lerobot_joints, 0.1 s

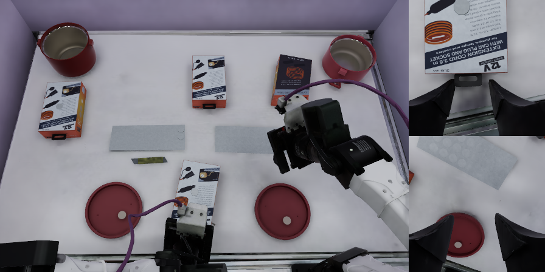R joints 20 72 55 -38 -3 -4, 281 -194 128, 50 24 -83, 42 -91 -1, 62. L joints -90 88 39 -26 -50 -71, 109 42 32, 76 -17 -63, -20 -98 2, 54. Camera -2 28 854, 42 -3 -91, -3 -100 2
{"right_j1.pos": 19.9, "right_j2.pos": 72.2, "right_j3.pos": 55.3, "right_j4.pos": -38.3, "right_j5.pos": -3.0, "right_j6.pos": -3.9, "right_grip.pos": 77, "left_j1.pos": -90.0, "left_j2.pos": 87.5, "left_j3.pos": 39.4, "left_j4.pos": -26.0, "left_j5.pos": -50.4, "left_j6.pos": -71.3, "left_grip.pos": 67}

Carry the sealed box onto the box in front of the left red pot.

{"right_j1.pos": 19.9, "right_j2.pos": 72.2, "right_j3.pos": 55.3, "right_j4.pos": -38.3, "right_j5.pos": -3.0, "right_j6.pos": -3.9, "right_grip.pos": 76, "left_j1.pos": -88.4, "left_j2.pos": 89.5, "left_j3.pos": 38.1, "left_j4.pos": -22.4, "left_j5.pos": -49.9, "left_j6.pos": -68.9, "left_grip.pos": 65}
